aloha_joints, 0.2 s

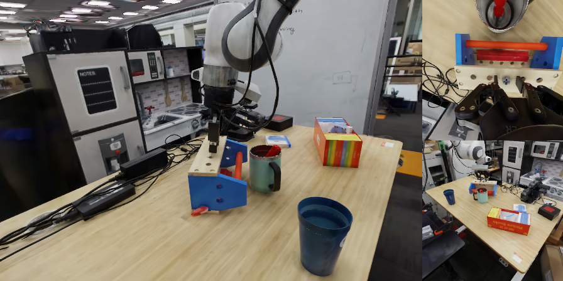R joints -2 46 12 -97 -12 150 -19, 696 110 138, 12 6 -99, -53 85 -1, 46. Camera 310 562 386, 61 -70 -36, -77 -64 -6
[-0.043, 0.811, 0.202, -1.687, -0.203, 2.619, -0.328, 0.52]

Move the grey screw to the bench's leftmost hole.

[-0.056, 0.831, 0.219, -1.663, -0.198, 2.615, -0.344, 0.52]
